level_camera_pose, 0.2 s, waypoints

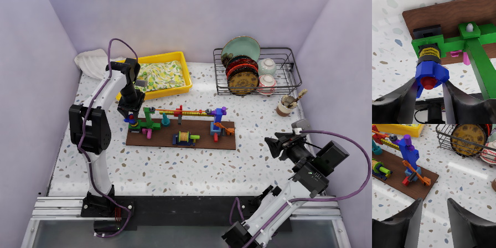R 301 720 354, -43 22 88, 90 -1 44, 36. L -227 852 509, 0 100 0, 97 0 -23, 36. Camera 966, 0 87 49, 100 -1 0
R575680338457522588590499544036 L443713377500600500597500477036

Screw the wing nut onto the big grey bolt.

R575680338458522588590498543036 L443713378500600499597500474047
